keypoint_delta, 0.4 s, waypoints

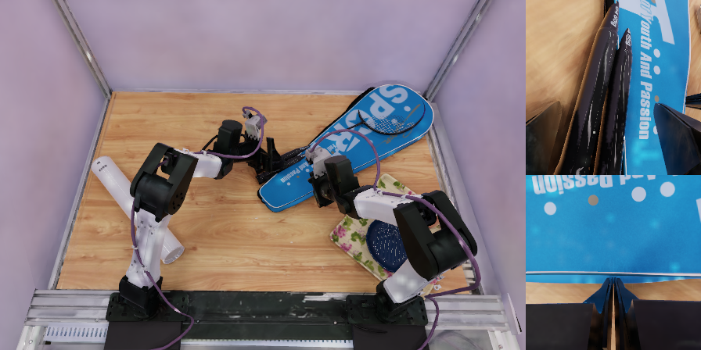R 165 954 493, -34 72 60, 87 0 49, 0. L 43 940 602, 84 39 38, 54 -56 -63, 87. Camera 982, 0 86 50, 100 -1 0

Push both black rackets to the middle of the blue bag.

R500500500500500500500500500 L512496465500496517486501514
